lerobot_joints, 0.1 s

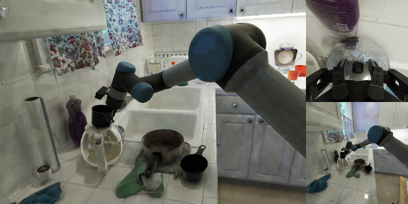R joints -189 -34 58 -133 -73 -42, 902 60 61, 35 24 -91, 57 -82 0, 42. Camera 170 549 492, 62 -69 -36, -76 -65 -6
{"j1.pos": -189.4, "j2.pos": -33.6, "j3.pos": 58.1, "j4.pos": -132.8, "j5.pos": -73.0, "j6.pos": -41.6, "grip.pos": 50}

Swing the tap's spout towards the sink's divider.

{"j1.pos": -189.8, "j2.pos": -35.6, "j3.pos": 58.2, "j4.pos": -130.9, "j5.pos": -72.9, "j6.pos": -42.0, "grip.pos": 50}
